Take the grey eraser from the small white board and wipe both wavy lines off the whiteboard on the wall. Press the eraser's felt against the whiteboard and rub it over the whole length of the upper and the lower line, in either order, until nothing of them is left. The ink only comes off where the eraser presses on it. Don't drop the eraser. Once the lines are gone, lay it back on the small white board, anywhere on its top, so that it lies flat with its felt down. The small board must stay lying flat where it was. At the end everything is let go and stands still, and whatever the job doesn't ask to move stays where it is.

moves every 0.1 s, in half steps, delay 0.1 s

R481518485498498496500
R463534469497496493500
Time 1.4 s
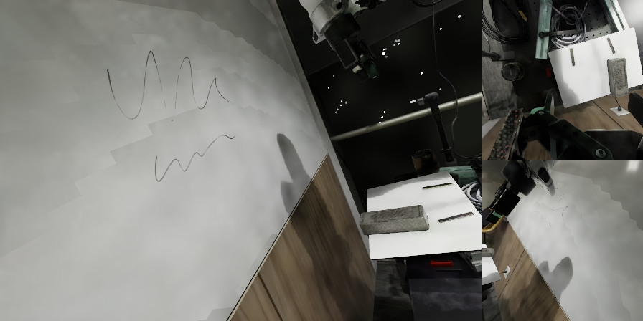C510 R583517403511597478432491427088e656429331

R460536470497496493500
R447546461496496491500
R440550460496498491500
R437552457496500491500
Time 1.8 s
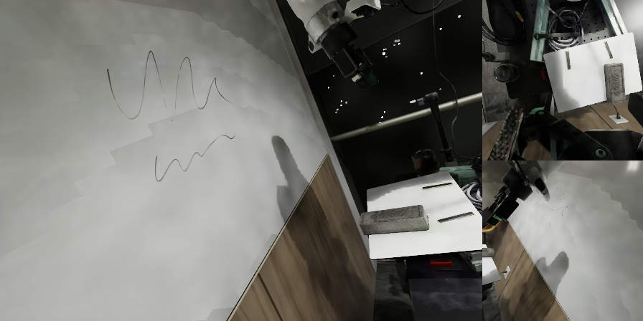C510 R578523398516596476435492424088e652427334

R434556455496500488500
R430558453496498488500
R434556455496498488500
R431556456496498488500
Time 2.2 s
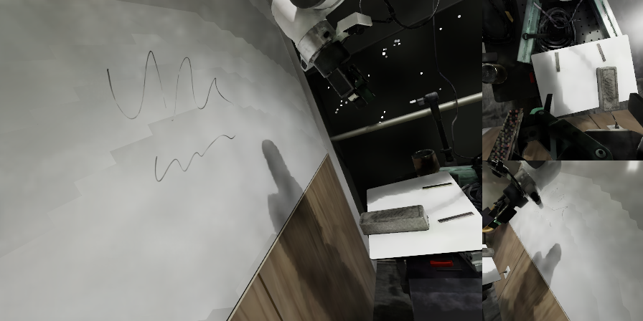C510 R569531390523594475438494422088e644426339

R430556458496500488500
R430554460495500490500
R429558462496500488500
R431564463494500487500
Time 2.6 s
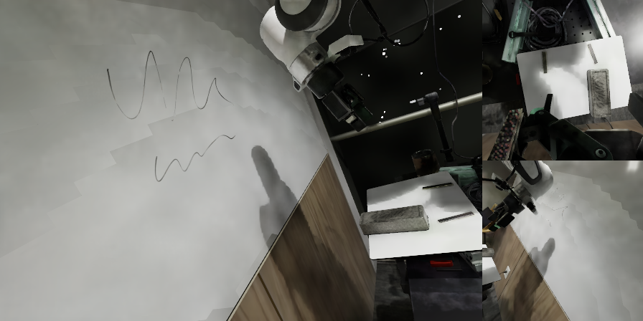C510 R561540383529592473440496420088e634425345

R434564465496500488500
R436570466494498487500
R441574470496498488500
R445572472496500488500
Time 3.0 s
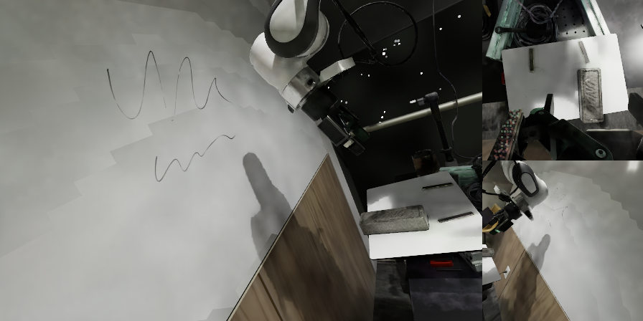C510 R554550378536589472442498418088e623426350

R456554479496502491500
R464546486497502493500
R472540492499502494500
R475536494
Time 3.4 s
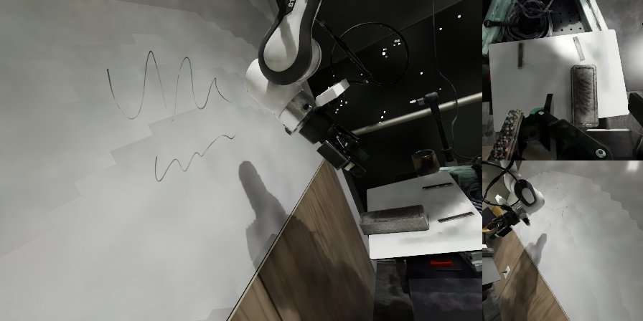C510 R551558376541587471444499417088e614428354

R478532493499504497500
R480528494499504497500
R483524494499504497500
R483522494
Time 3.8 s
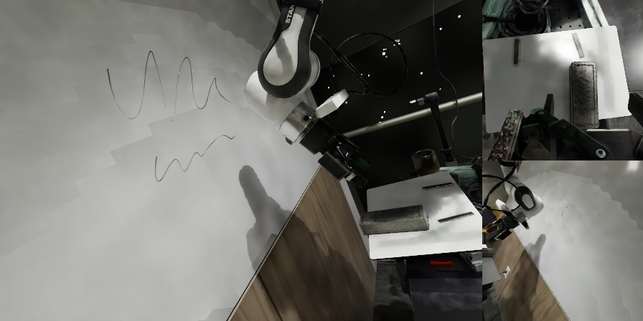C510 R550563375543586470444499417088e608430357

R483520494501502498500
R483520494
R483516494501502498500
R484510495
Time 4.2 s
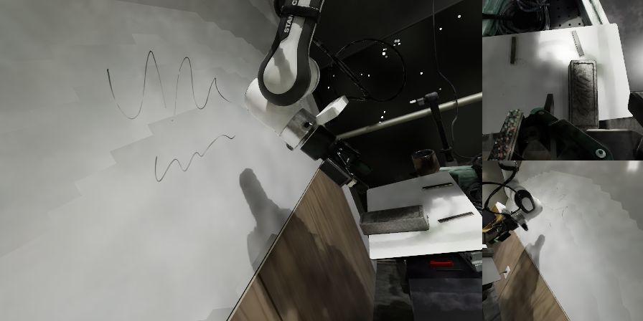C510 R549566375544585470445499417088e606431358

R485506498
R487502499
R488500500
R489500498
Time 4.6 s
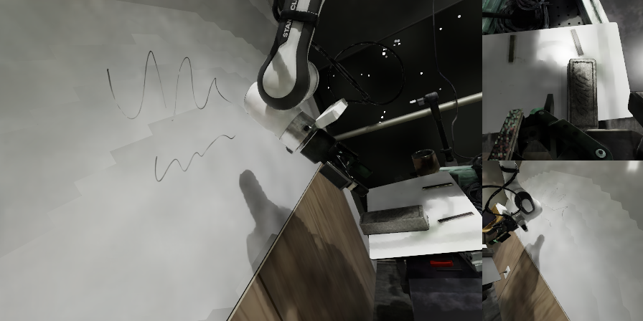C510 R549567374544585470445499416088e605432359

R489500498
R491500499
R494500498
R497500498
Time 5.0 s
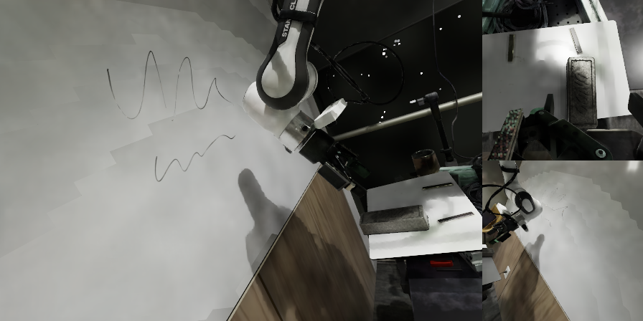C510 R548567374544585470444500417088e604432358

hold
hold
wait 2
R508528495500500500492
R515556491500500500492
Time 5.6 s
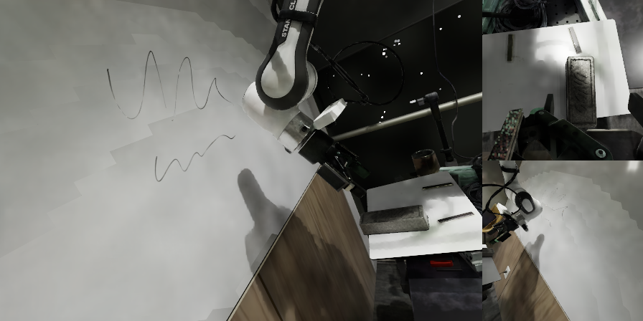C510 R547567374543585470444500417087e603433359

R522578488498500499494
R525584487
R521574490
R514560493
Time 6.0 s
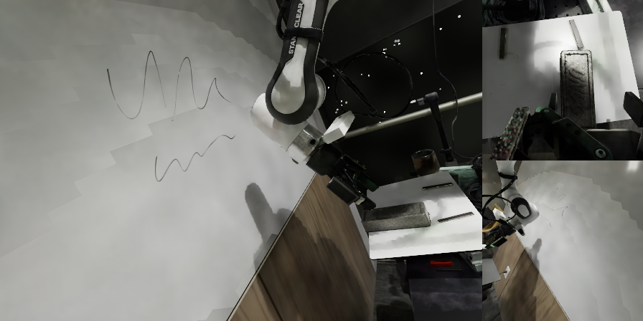C510 R549578373544585470443500418080e599435361

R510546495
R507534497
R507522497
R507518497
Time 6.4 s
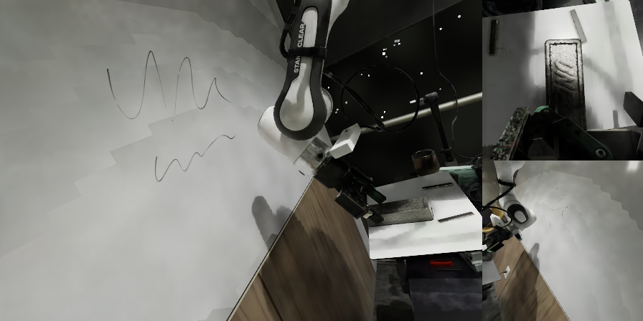C510 R550585373544585470443500418080e595437363

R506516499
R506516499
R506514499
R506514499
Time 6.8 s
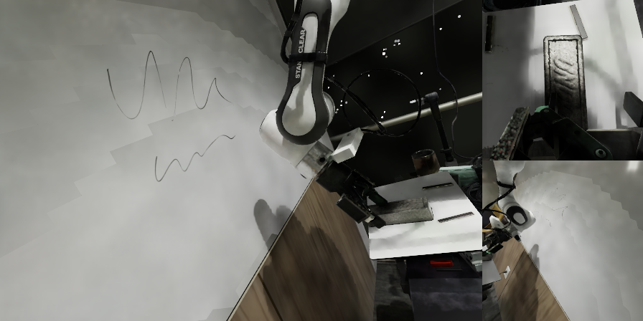C510 R550587373544585470443500418080e594438364

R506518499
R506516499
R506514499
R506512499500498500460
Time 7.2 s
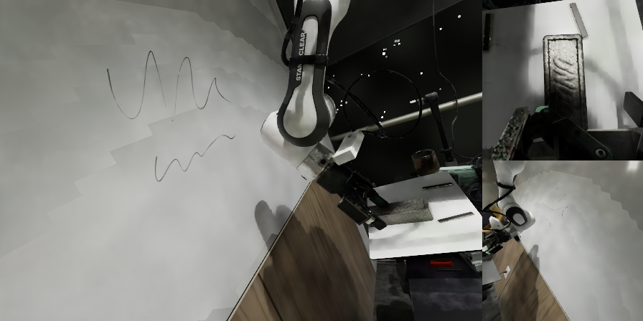C510 R550587373544585470443500418081e594439364

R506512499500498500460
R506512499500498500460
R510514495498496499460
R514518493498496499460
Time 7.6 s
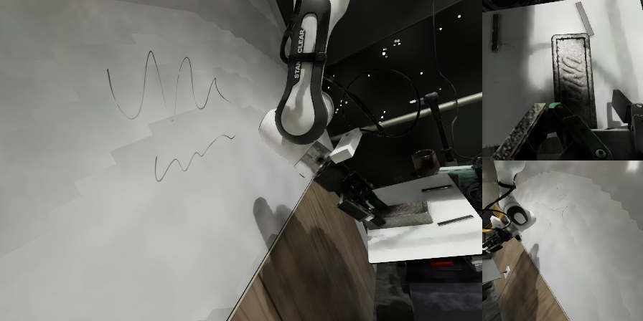C510 R549586374543585470442501418047e594439364

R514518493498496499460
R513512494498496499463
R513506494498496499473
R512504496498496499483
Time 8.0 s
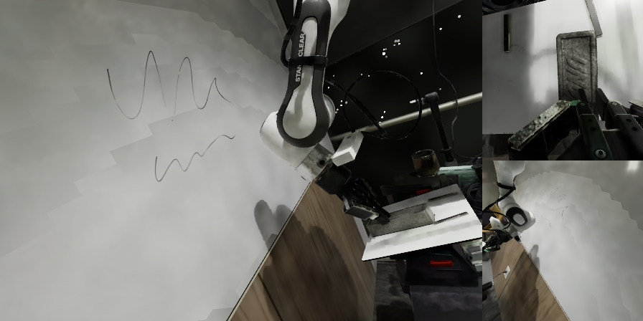C510 R549588373543585470443501418007e593439364

R513504499498496499493
R514506500
R514506500
R514506500
R514506500
R514506500
R514506500
R514506500
R514506500
R514506500
R514506500
R514506500
R514506500
R514506500
R514506500
R514506500
R512504500
R507500500
R504498500
R500494500
R500490500
R502484501
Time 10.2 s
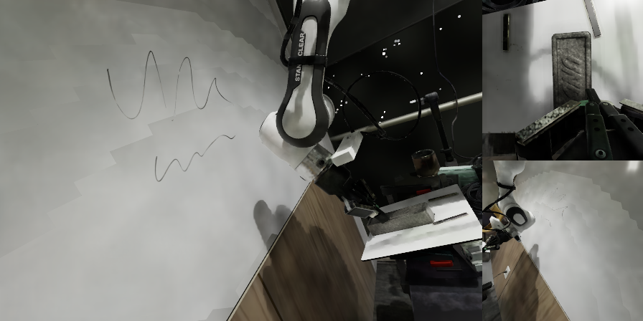C510 R548588373543585470443500418000e593439364

R503478499
R504474500
R504464500
R507454500
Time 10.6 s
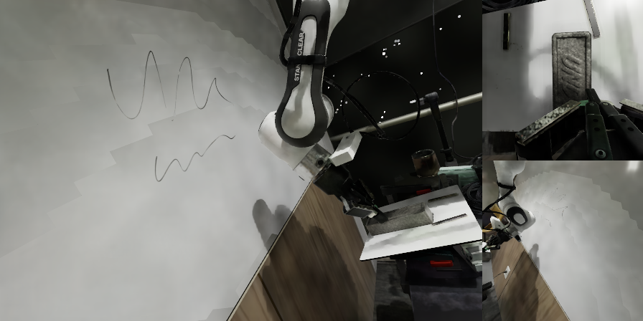C510 R548587373543585471443500418000e593439364

R507436500498498499530
R507420500498498499530
R508400503498498499540
R507384504498498499540
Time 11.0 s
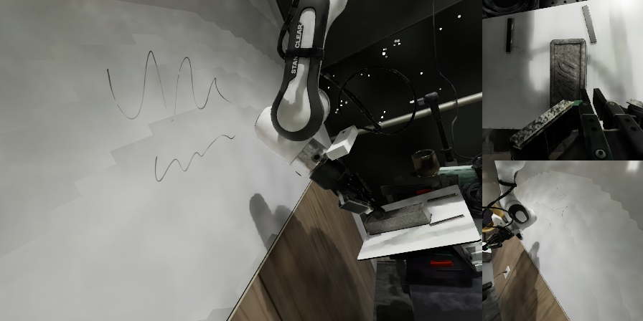C510 R547581373543585471443500418022e597437362

R506374506498498499540
R506370509498500499540
R508400505498500499540
R511434505498500499538
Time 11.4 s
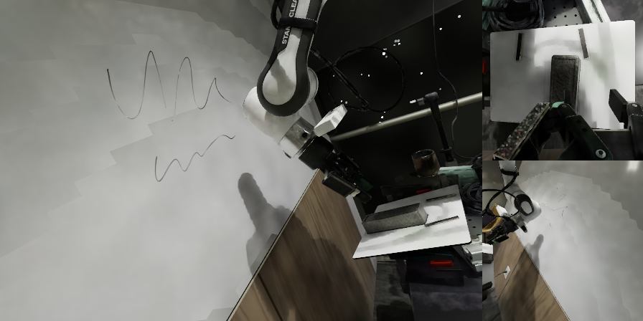C510 R545566374543586471444500417060e603433359

R515462502498500496528
R518478502496500495519
R518484502496502495509
R515484502
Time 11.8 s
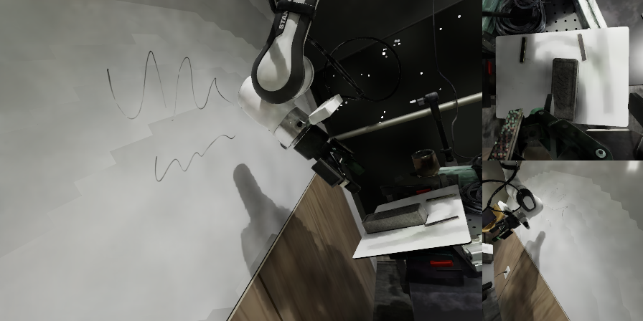C510 R546563374543586471444500417088e606431357

R512486503
R508486503
R503490502
R500492500
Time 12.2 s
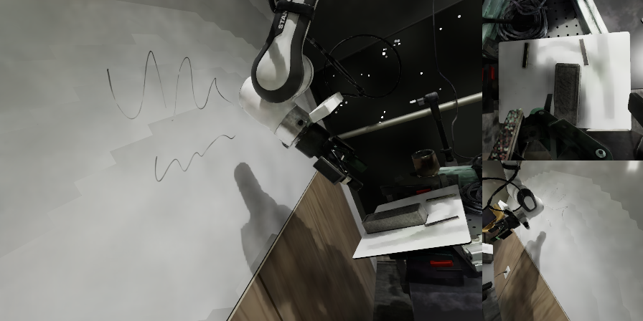C510 R547562375544584470443500418088e606431358

R500496500
hold
hold
hold
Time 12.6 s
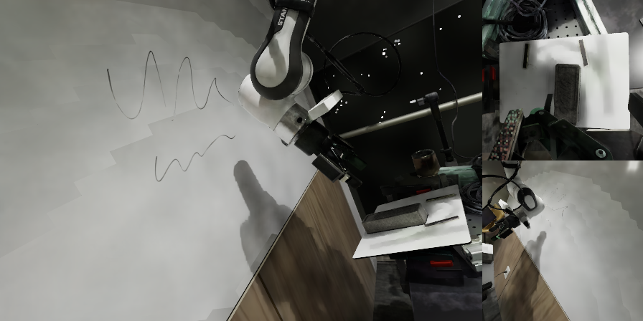C510 R547561375544585470443500418088e607431357

hold
hold
hold
hold
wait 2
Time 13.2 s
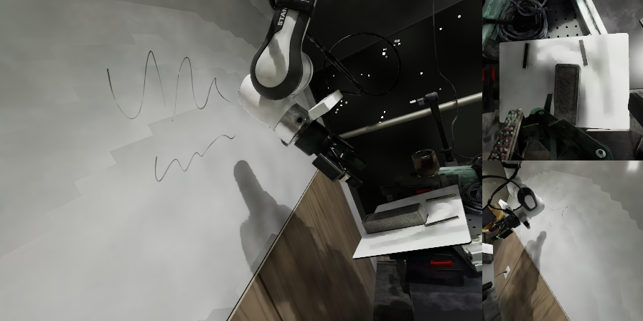C510 R547561375544585470443500418088e607431357

hold
R494502494498482499462
R489500491496466500462
R481498488494454498465
R476498489495446497475
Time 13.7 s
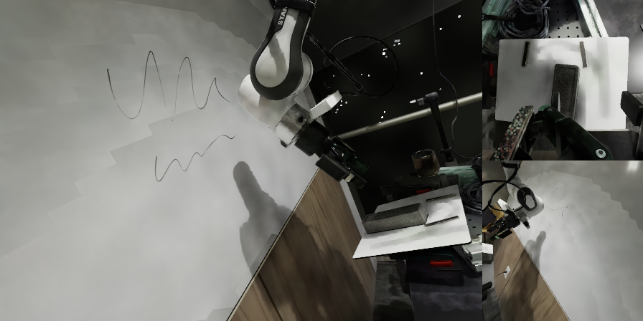C510 R547561373546584471452496412065e606431357

R471498493494442494485
R470500495494442491495
R469502497492442490500
R466502497492442490500
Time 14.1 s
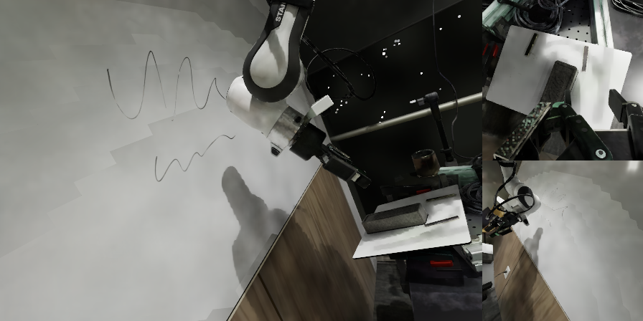C510 R545560370553582480477491403050e603432356

R465502499490442489500
R465502499491442487500
R465502499490442486500
R463502498488444485500
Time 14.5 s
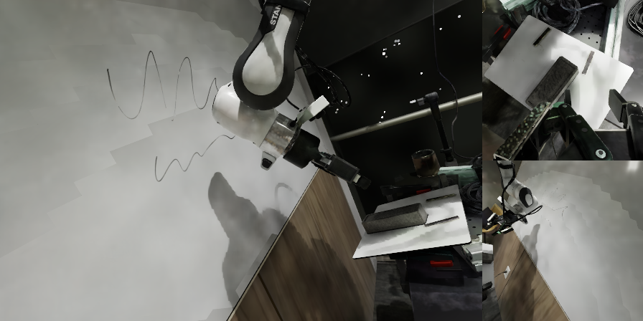C510 R542559368561579490504485401050e597435356

R463502498488444485500
R462500497486446484500
R462500497487446482500
R460500496486446481500
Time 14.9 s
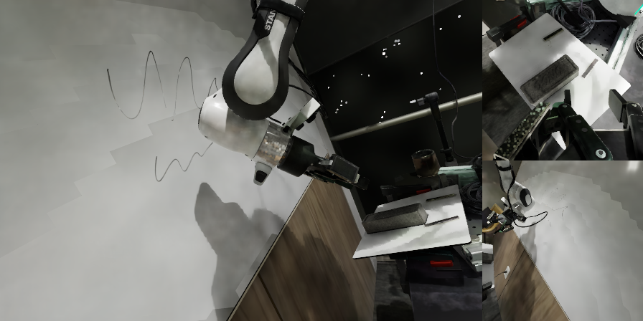C510 R540558366566575499525476406050e592438356

R460502496484446480500
R460502496484448480500
R459504497483448478500
R457502496483448478500
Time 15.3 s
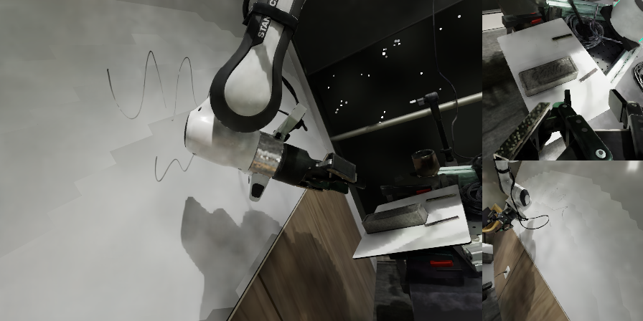C510 R537557364572569508545463418050e586442356

R457504494483450478500
R457504494482452476500
R457504494481452474500
R457502494481452474500
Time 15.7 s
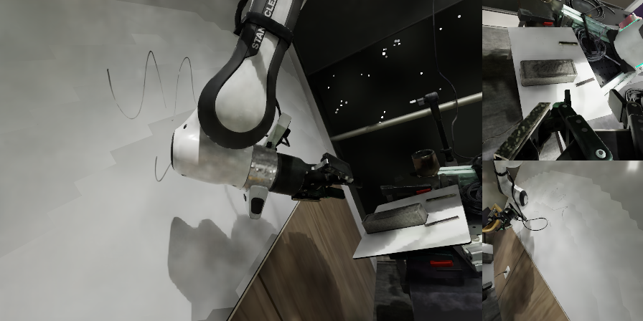C510 R534556362577561520558447438050e580447355

R455504493481454474500
R455506493481454471500
R454506490481456471500
R454508490479458470500
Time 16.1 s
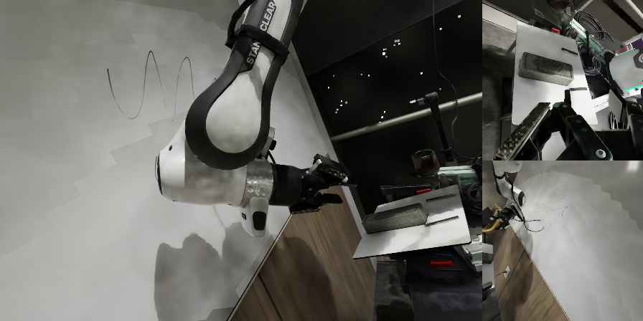C510 R532555360580553530561432459050e573453353

R454510490480458468500
R454512490478460467500
R454514490478460467500
R454516487478462467500
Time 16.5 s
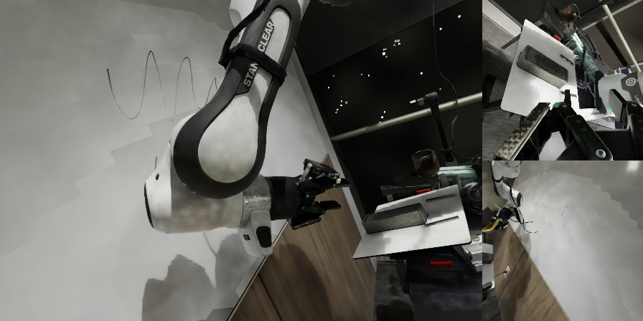C510 R529555359581545538555420477050e568460351

R455520488479464465500
R455522488478464464500
R457526489479466463500
R460528489479468463500
